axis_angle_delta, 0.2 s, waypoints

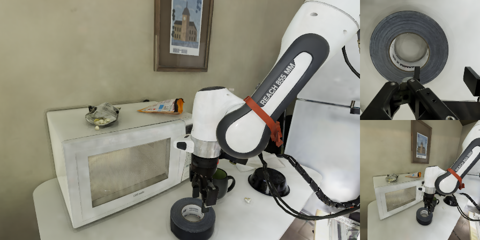R 422 128 133, 0 1 -100, -84 55 1, 63. Camera 197 552 534, 57 -76 -29, -79 -61 5

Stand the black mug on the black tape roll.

position: 0.2 -5.2 4.7; rotation: 0.22 0.71 0.67 3.7; gripper: 4.4
